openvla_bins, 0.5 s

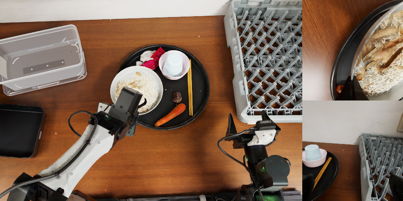R 285 47 746, -6 -90 43, 100 -8 -3, 94. L -69 48 846, 11 -7 99, 19 -98 -9, 2. Camera 893, 0 -37 -93

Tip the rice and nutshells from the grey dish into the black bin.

128 128 128 128 128 128 255 72 143 115 127 124 132 0
